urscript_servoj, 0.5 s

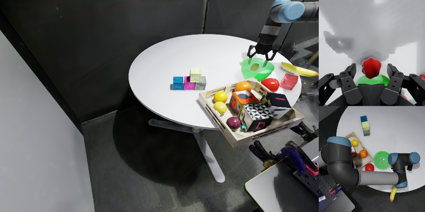R joints -216 -40 74 -105 -83 20, 636 -260 41, -18 29 -94, -84 -54 0, 64. Camera 126 542 548, 66 -23 -71, -41 -91 -8
servoj([-3.7714, -0.7030, 1.2887, -1.8329, -1.4486, 0.3527])
rq_move(63)

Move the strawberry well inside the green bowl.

servoj([-3.7668, -0.6925, 1.3187, -1.8668, -1.4461, 0.3547])
